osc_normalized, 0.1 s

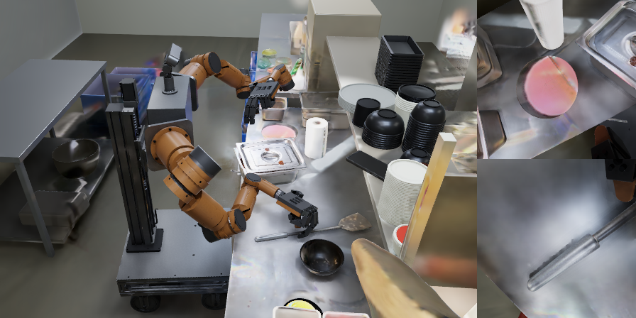R 596 -388 25, -12 -14 -98, -29 95 -10, 36, tips -96 -77 146, -94 -112 148, -71 -130 147, -37 -91 43, -19 -109 35. L 462 288 237, 7 2 -100, 13 -99 -1, 151, tips -94 47 167, -184 208 115, -160 232 111, -37 90 43, -19 109 34. Base. Camera 265 -1718 1324, 4 82 -56, 100 -4 0

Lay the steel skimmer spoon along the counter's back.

[-0.003, -0.002, -0.008, 0.000, 0.000, 0.000, 0.53, 0.000, 0.000, 0.000, 0.000, 0.000, 0.000, 0.000, 0.000, 0.000, 0.000, 0.000, 0.000, 0.000, 0.000, 0.000, 0.000, 0.000, 0.000, 0.000, 0.000, 0.000, -1.00, 0.000, 0.000, 0.000, 0.000, 0.000, 0.000, 0.000, 0.000, 0.000, 0.000, 0.000, 0.000, 0.000, 0.000, 0.000, 0.000, 0.000, 0.000]
